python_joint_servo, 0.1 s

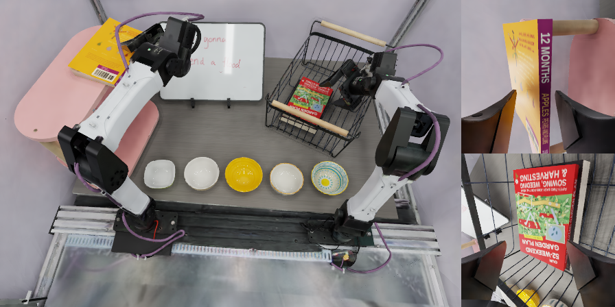R joints -10 104 78 -24 -26 34, 460 -290 152, 64 34 -69, -32 -70 -64, 86. L joints -24 89 94 -48 -65 44, 371 328 371, 65 70 -30, -12 -29 -95, 50. Camera -187 28 887, 46 2 -89, 6 -100 0
right.servo_j([-0.178, 1.816, 1.367, -0.413, -0.458, 0.600])
right.gripper.move(0.086)
left.servo_j([-0.411, 1.561, 1.645, -0.833, -1.136, 0.764])
left.gripper.move(0.050)

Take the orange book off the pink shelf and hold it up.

right.servo_j([-0.161, 1.809, 1.416, -0.487, -0.539, 0.590])
left.servo_j([-0.422, 1.551, 1.624, -0.775, -1.171, 0.815])
left.gripper.move(0.034)
